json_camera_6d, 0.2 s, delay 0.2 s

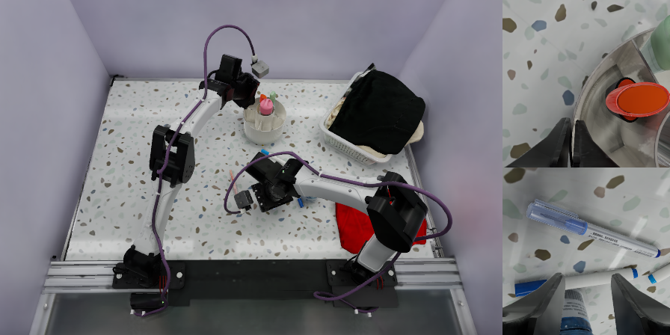R 84 78 965, -14 26 96, -38 -91 19, 33. L 4 -237 1090, 58 -16 80, 65 68 -34, 4. Camera 945, 3 -47 -88
{"right": {"position": [0.084, 0.078, 0.965], "rotation": [-0.915, 0.335, -0.224, -0.378, -0.906, 0.189], "gripper": 0.033}, "left": {"position": [0.004, -0.237, 1.090], "rotation": [0.484, -0.719, -0.498, 0.652, 0.676, -0.342], "gripper": 0.004}}

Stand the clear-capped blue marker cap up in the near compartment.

{"right": {"position": [0.073, 0.077, 0.949], "rotation": [-0.370, 0.887, -0.275, -0.918, -0.394, -0.036], "gripper": 0.034}, "left": {"position": [0.001, -0.238, 1.092], "rotation": [0.485, -0.722, -0.493, 0.656, 0.674, -0.341], "gripper": 0.000}}
